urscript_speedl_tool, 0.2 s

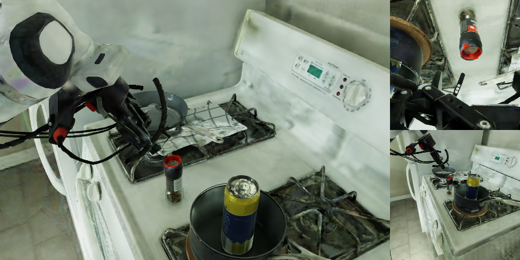R -82 403 541, 52 84 16, -29 0 96, 88. Camera 594, 0 58 81, 100 0 0

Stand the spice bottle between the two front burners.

speedl(in_tool([0.000, 0.000, 0.000, 0.00, 0.00, 0.00]), a=5)
rq_move(0)
